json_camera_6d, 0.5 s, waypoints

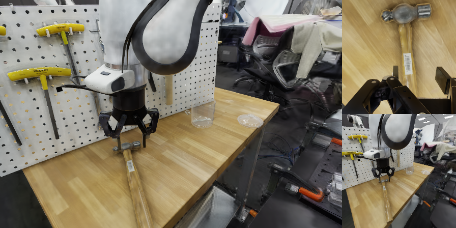R -103 78 500, -4 88 46, 98 -6 21, 57. Camera 395, -3 -87 -49
{"arm": {"position": [-0.103, 0.078, 0.500], "rotation": [-0.211, -0.462, 0.861, 0.977, -0.064, 0.205], "gripper": 0.057}}

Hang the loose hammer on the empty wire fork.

{"arm": {"position": [-0.117, 0.093, 0.510], "rotation": [-0.353, -0.443, 0.824, 0.935, -0.125, 0.333], "gripper": 0.052}}
